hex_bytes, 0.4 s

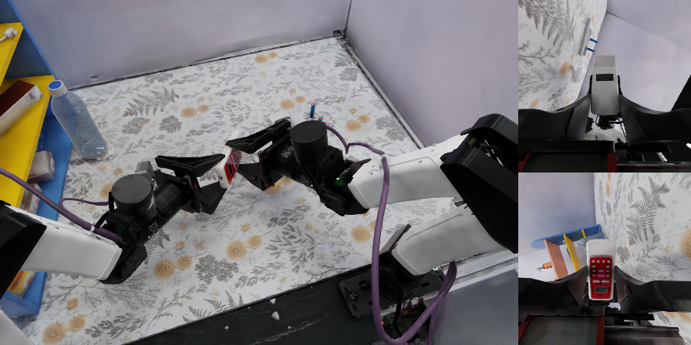R -44 579 450, -69 35 64, 18 93 -31, 55. L -78 570 406, 54 17 82, -18 -93 31, 55. Camera 702, 0 82 57, 100 0 0

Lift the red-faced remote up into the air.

8008008008008008007CA8008008008047FE803863
